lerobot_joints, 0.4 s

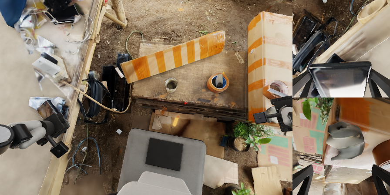R joints -52 77 -82 -99 -35 16 -47, 352 -448 202, 13 -38 -92, 94 33 0, 84. L joints -88 113 -112 -112 -54 -32 -35, 123 444 294, 6 14 -99, -74 67 5, 73. Camera 162 28 919, 23 14 -96, 19 -98 -10
{"right_j1.pos": -51.6, "right_j2.pos": 76.7, "right_j3.pos": -81.7, "right_j4.pos": -99.3, "right_j5.pos": -34.6, "right_j6.pos": 16.2, "right_j7.pos": -46.9, "right_grip.pos": 93, "left_j1.pos": -88.1, "left_j2.pos": 113.5, "left_j3.pos": -112.4, "left_j4.pos": -111.6, "left_j5.pos": -54.1, "left_j6.pos": -32.2, "left_j7.pos": -35.1, "left_grip.pos": 81}

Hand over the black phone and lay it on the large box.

{"right_j1.pos": -53.2, "right_j2.pos": 78.8, "right_j3.pos": -81.3, "right_j4.pos": -102.8, "right_j5.pos": -26.1, "right_j6.pos": 10.1, "right_j7.pos": -50.0, "right_grip.pos": 100, "left_j1.pos": -90.6, "left_j2.pos": 119.7, "left_j3.pos": -105.0, "left_j4.pos": -114.9, "left_j5.pos": -49.3, "left_j6.pos": -42.4, "left_j7.pos": -41.9, "left_grip.pos": 36}
